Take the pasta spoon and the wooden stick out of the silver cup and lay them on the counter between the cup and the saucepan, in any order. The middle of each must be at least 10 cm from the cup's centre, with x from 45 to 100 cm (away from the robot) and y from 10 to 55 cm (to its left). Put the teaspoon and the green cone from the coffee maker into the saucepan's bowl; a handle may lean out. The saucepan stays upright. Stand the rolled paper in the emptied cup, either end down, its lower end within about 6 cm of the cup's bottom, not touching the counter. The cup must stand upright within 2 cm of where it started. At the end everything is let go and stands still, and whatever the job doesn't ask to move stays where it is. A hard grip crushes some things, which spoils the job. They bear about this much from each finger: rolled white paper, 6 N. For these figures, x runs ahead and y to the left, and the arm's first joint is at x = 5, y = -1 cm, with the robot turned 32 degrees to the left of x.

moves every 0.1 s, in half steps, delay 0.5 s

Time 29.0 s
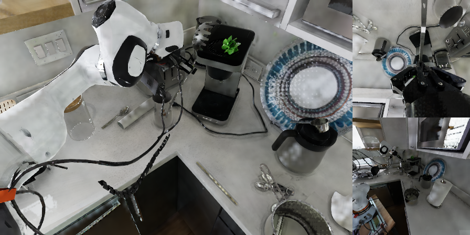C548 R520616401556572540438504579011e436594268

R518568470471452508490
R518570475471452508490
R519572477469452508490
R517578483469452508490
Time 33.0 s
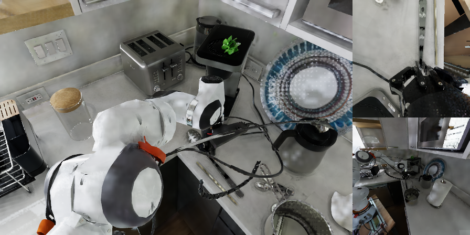C548 R542700374508598483415498448023e476591290

hold
hold
hold
hold
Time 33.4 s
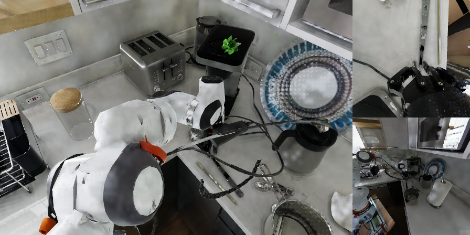C548 R542701376510598484415500447030e476591291

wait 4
R499482497
R497466497
R486436497498494499510
R474408495498488499510
R447408488496474500507
R425418483495464502500
R408444478495458502500
R402466471496454500500
R401484469496452500500
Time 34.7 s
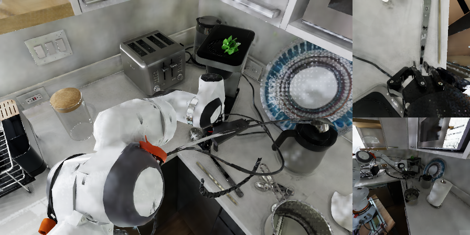C548 R543697377511598486416501446037e476590290

R401490473496450499500
R403492479498448499500
R404492483497448501500
R404492489499448502500
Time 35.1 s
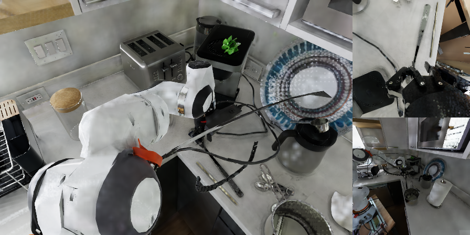C548 R533686379514598488427502432040e475584283

R407492493499448502500
R409492498500448500500
R410494500500450500500
R412496505500452500500
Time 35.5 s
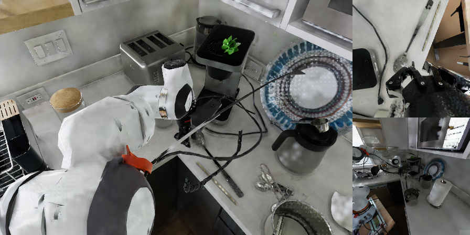C548 R519685378518598490446501416040e473580276

R415498511501454498500
R419498521499456497500
R423500529499456497500
R429498540499458497500
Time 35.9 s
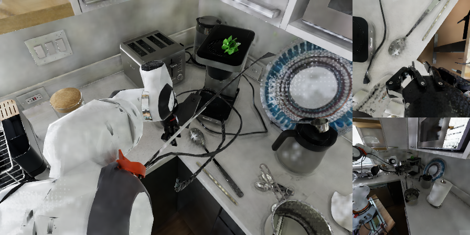C548 R504684380520598495470501405040e472578272

R437498553500458496500
R447502568500458494500
R451508578500458494500
R457510586498456493500
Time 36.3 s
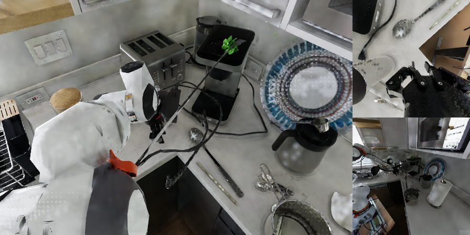C548 R491684384520598500493501400040e471577271

R458512589498456495500
R458512593497454497500
R460510596499454497500
R461510598499452497500
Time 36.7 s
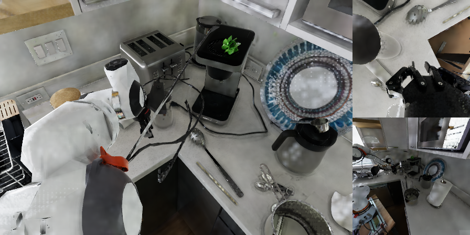C548 R479683390520598505515502401040e468579273

R461508598499452497500
R463508597496452499500
R466508590496456499500
R474510574496466499500
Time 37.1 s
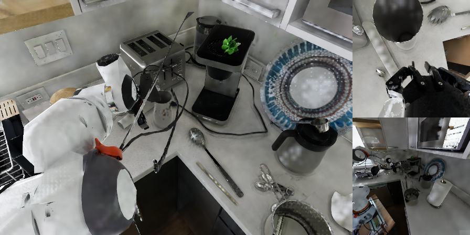C548 R473683401520597510538502408040e465584279

R477510560496472499500
R480508548494476500500
R479506539494480500500
R481504533494482500500
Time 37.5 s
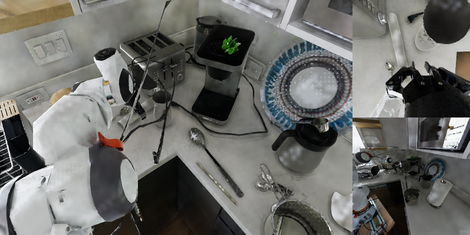C548 R467683414519597516560502420040e464591287

R483506528494486500500
R485506522495490502500
R485508518495490502500
R485508518495490502500
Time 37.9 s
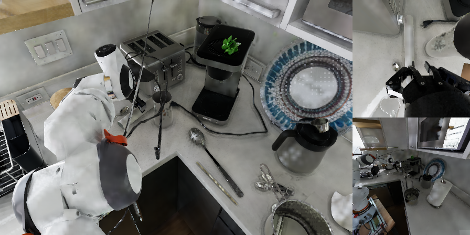C548 R465683423517597519572501431040e465597293

R485508516493490502500
R486508514493492502500
R488508508495496502500
R490508505495498502500
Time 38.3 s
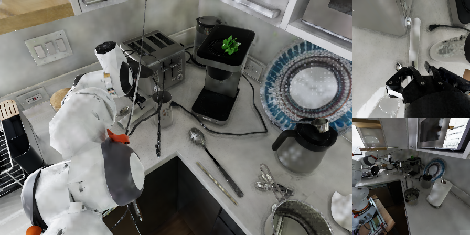C548 R464683428516596521577500436040e465600296

R489508500495500502500
R490506498495500502500
R491506496495500502500
R493506497
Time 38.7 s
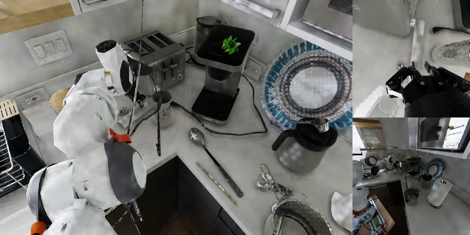C548 R463683430516596521580500440040e466602297

R496504499
hold
hold
hold
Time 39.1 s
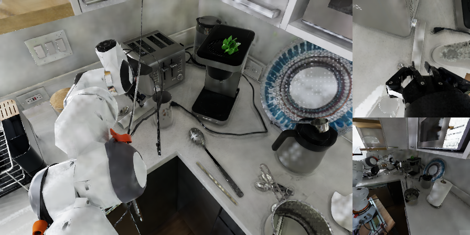C548 R462683430515597520580500440040e466603298

hold
hold
R500506500500502500500
R498512499500506500500
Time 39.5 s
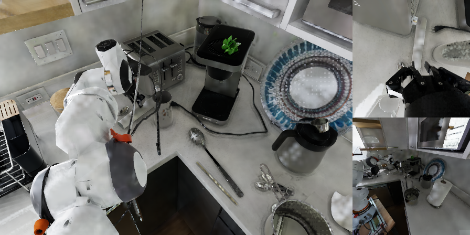C548 R462684430515597519580500440040e466604299

R497528501500512500500
R495540502500518500500
R497534503500518500500
R496532505501516498500
R496528505503514499500
R498518506503510499500
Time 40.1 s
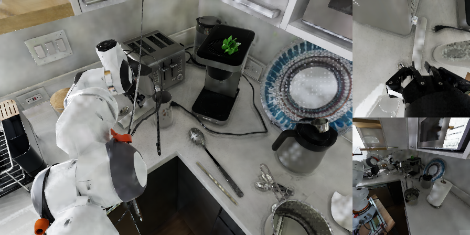C548 R462685430515597519580499440040e465605299

R498518506503508499500
R498516506503506499500
R498514506504506500500
R498516506504506500500
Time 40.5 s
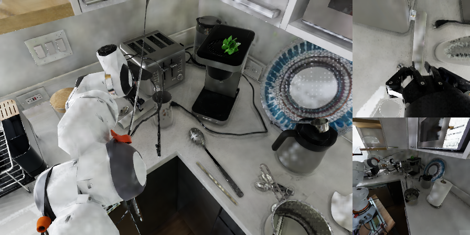C548 R461690430516597517576499435040e465608300

R498518506504506500500
R499516508504504500500
R499514508506504500500
R499516508506504500500
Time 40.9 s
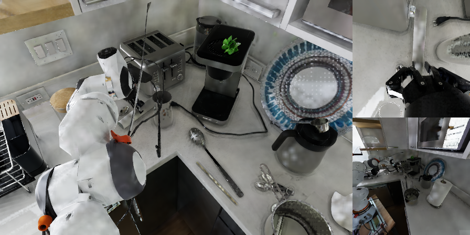C548 R461693430516597516575498434040e464609301

R499514508506504500500
R499514508506504500500
R499514508506504500500
R499514508506504500500
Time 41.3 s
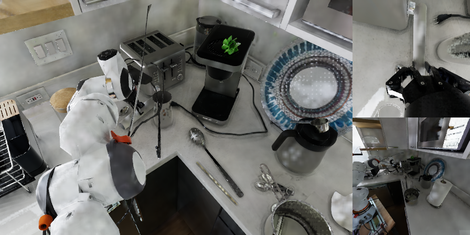C548 R461695430517597515575497434040e464610302

R499514508506504500500
R500514506504504500500
R500512504
R500512500
R501512498
R501510498
R501510496
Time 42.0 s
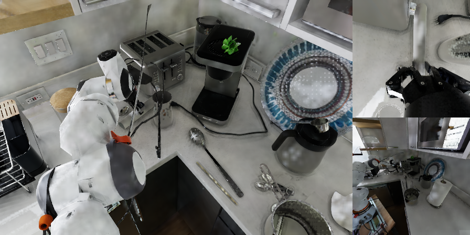C548 R461695431516597516575499434040e464610302

R501510496
R505494493
R507478488
R514434480499502502500
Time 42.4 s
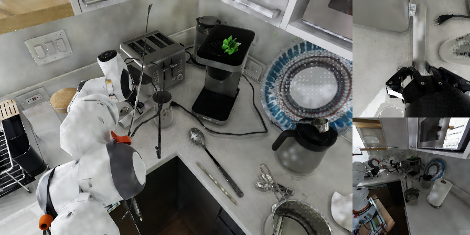C548 R461696431516597517574500432040e464610302

R519392471500504506500
R525348467498512516500
R520366463497510514500
R518354458494514521500
R516358459492518531500
R514352463491524540500
R518346470491528546500
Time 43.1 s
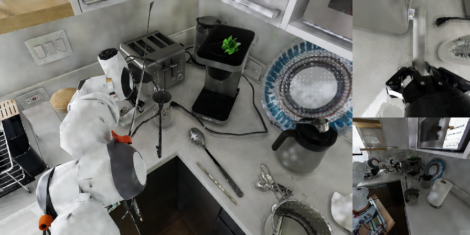C548 R462691432515597519573502431040e465608301

R517344477493530547500
R516348480493530547500
R515354484493528547500
R514360486493528547500
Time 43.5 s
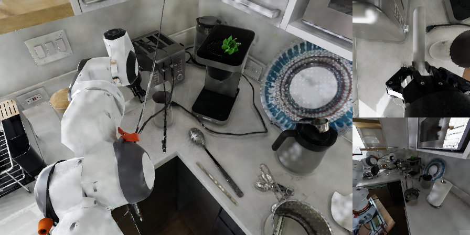C548 R465673430506598518566510425040e470601297

R515364489495528547500
R516370491495528547500
R518374492496526545500
R521384495494526545500
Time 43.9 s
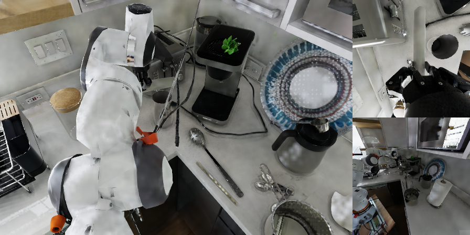C548 R469654429486597518548522415040e479597296

R524392498494526545500
R526408499496526545500
R528420500496524544500
R524434492496524544500
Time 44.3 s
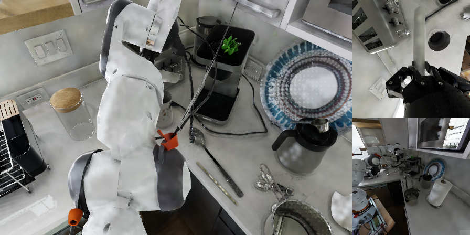C548 R473636429466591521526531409040e487597297

R522440487496526544500
R517450478498526544500
R513456466498526546500
R508460452498528546500
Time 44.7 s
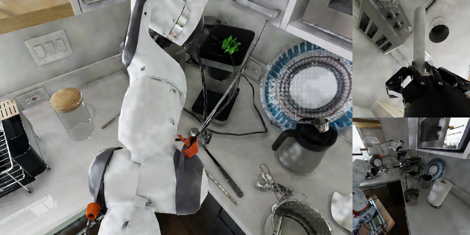C548 R479623431449581528502533406040e494598297

R505462442498528546500
R502468432496528545500
R500470425496528545500
R500476425498526544500
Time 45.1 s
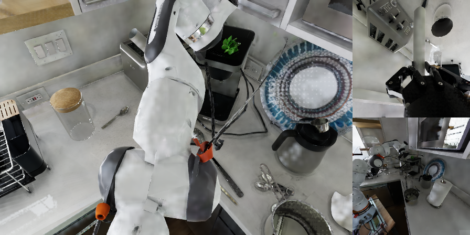C548 R486617434436568536479530407040e499596295

R499478425500524540500
R496480432501518530500
R492482435502514524500
R492490441500512522500
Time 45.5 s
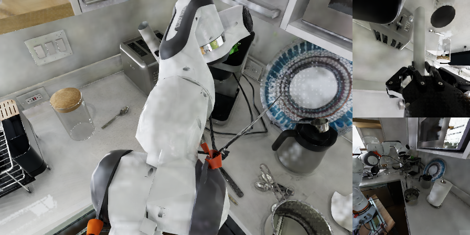C548 R490615432429552547458522412040e500588286

R494488448503512520500
R492482452504510517500
R494476455507508515500
R493472457508508514500
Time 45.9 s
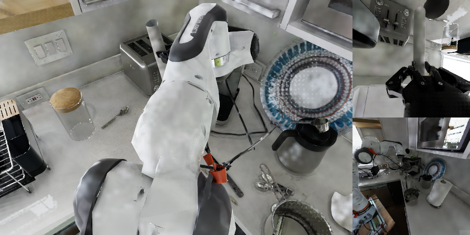C548 R492614427427538557442510419040e499580277

R491470460508504507500
R489470466507500503500
R488468470509496499500
R488466476510496497500
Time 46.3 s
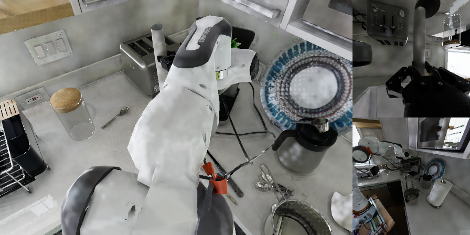C548 R493616424428531562435500424040e498577272

R487466478510496497500
R489468479510496497500
R491472479509496499500
R493480485507496498500
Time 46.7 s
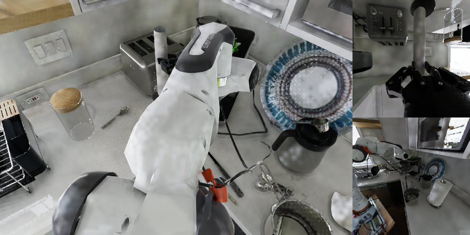C548 R494617422429528565432496427040e497575269

R495490490
R498498495
hold
R499504502
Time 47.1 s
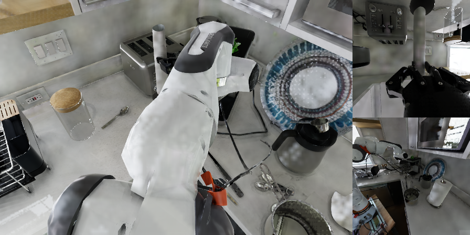C548 R493614420429527565432498427040e497575268

hold
R500502504
R500502504
R500502504
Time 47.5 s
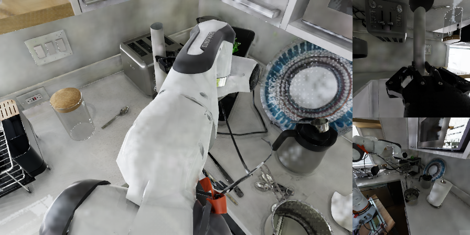C548 R492612418429526565433501426040e496573265

R502502507
R502502507
R502500505
R502500505
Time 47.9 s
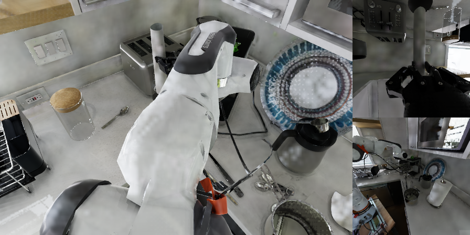C548 R492612418428526565433500426040e496573265

R500498504
R500496504
R500496504
R501498503
hold
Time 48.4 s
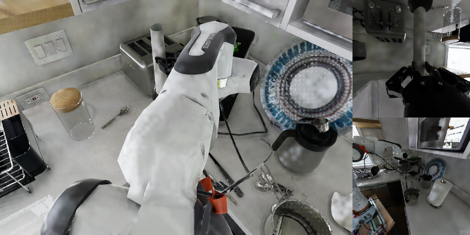C548 R492613418428526565433500426040e496573266

hold
hold
hold
hold
